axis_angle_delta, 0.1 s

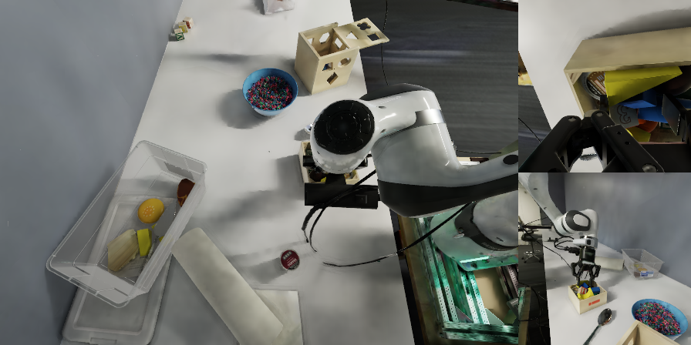R 125 365 73, 34 -22 -92, 6 98 -21, 55. Camera -180 526 627, 45 5 -89, 6 -100 -2

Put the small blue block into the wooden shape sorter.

position: 0.1 -0.1 0.2; rotation: 0.94 0.33 0.04 0.2; gripper: 5.5
